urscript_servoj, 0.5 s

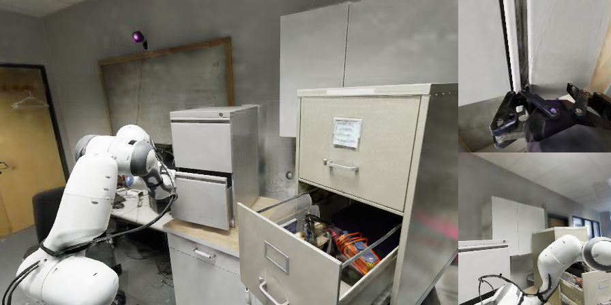R joints 12 29 22 -102 -120 152 34, 692 397 270, 88 16 -44, -44 -8 -90, 88. Camera -150 -576 768, 80 55 -25, 56 -83 -4
servoj([0.2153, 0.4975, 0.3770, -1.7830, -2.0983, 2.6590, 0.5864])
rq_move(0)

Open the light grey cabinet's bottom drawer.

servoj([0.2200, 0.4326, 0.3906, -1.9306, -2.1093, 2.6315, 0.6607])
